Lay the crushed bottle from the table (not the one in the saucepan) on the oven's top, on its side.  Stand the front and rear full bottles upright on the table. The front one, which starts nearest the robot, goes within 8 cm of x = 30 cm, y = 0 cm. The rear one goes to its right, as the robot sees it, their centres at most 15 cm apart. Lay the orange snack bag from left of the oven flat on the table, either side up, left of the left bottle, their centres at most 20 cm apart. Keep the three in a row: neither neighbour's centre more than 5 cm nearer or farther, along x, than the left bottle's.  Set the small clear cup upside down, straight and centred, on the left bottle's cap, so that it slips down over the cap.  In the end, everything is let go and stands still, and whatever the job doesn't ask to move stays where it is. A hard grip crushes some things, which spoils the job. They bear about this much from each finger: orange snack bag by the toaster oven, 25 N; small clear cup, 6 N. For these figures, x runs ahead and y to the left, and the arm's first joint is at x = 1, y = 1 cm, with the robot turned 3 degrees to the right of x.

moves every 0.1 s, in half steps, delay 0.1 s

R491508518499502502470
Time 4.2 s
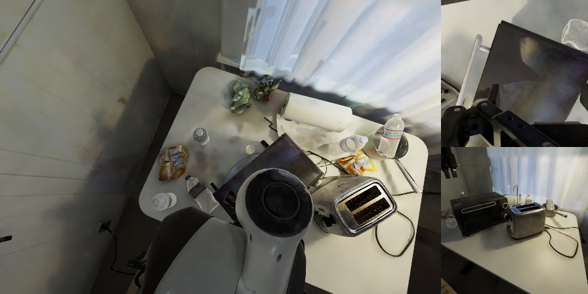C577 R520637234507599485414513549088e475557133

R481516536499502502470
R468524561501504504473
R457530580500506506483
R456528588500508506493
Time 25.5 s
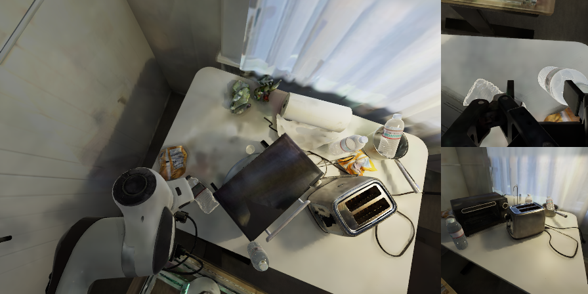C577 R456664231493597475405501531058e475556136

R440502551502492501500
R453502543502494501500
R463500540
R470500536502496501500
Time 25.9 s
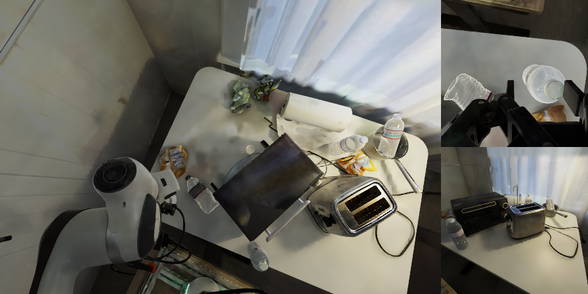C577 R448665235493596475404500527058e475556143

R475500534
R478500532
R479500531503498499500
R481498529
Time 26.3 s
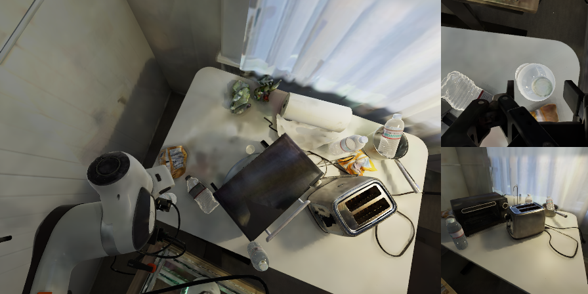C577 R444665237493596474403500525058e476556147

R481498529503496499500
R486498527
R491498524
R496498522
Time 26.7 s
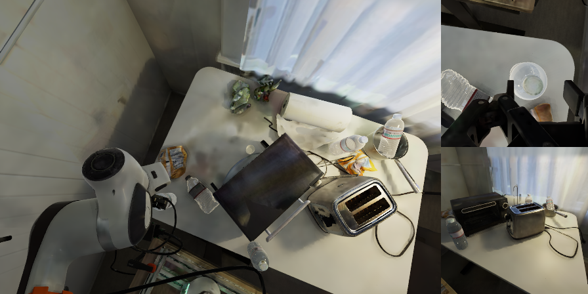C577 R442666239492596474403499524058e476556149

R500498519
R503498516
R502500511
R504500506
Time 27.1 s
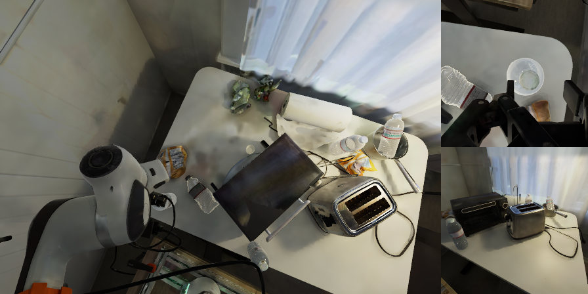C577 R441665241493596474403499523058e476556150

hold
hold
hold
hold
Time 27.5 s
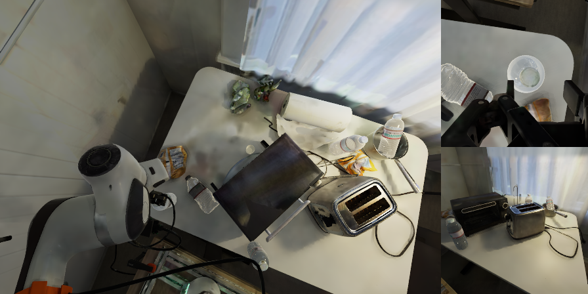C577 R441665241494597475403500523058e476556151

R503514497
R504528495
R505542491
R505548487
R505546485
R505540485
